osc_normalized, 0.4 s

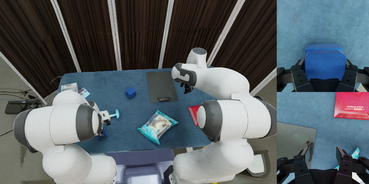R 504 -290 210, 0 0 -100, -97 -24 0, 50. L 277 270 33, -9 -3 -100, -92 -39 9, 60. Camera -118 39 1098, 56 -2 -83, -3 -100 1

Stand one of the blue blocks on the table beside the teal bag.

[0.000, 0.000, 0.000, 0.000, 0.000, 0.000, -0.18, 0.098, -0.142, 0.327, 0.003, -0.018, 0.028, 0.53]
